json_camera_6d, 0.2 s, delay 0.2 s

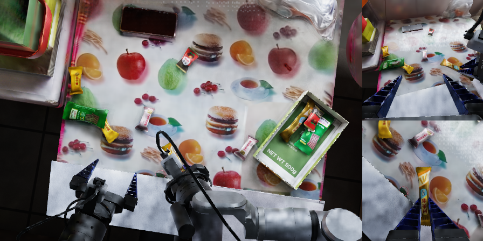R 0 137 1036, -25 -31 92, 82 -58 2, 18. L -169 126 941, 28 -73 62, 94 34 -2, 103. Camera 1084, 0 -4 -100
{"right": {"position": [0.000, 0.137, 1.036], "rotation": [-0.524, -0.754, -0.396, 0.816, -0.578, 0.022], "gripper": 0.018}, "left": {"position": [-0.169, 0.126, 0.941], "rotation": [0.200, -0.589, -0.783, 0.939, 0.344, -0.019], "gripper": 0.103}}

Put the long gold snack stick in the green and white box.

{"right": {"position": [-0.004, 0.133, 1.004], "rotation": [-0.522, -0.751, -0.406, 0.815, -0.579, 0.025], "gripper": 0.013}, "left": {"position": [-0.169, 0.126, 0.941], "rotation": [0.200, -0.590, -0.782, 0.939, 0.344, -0.019], "gripper": 0.103}}
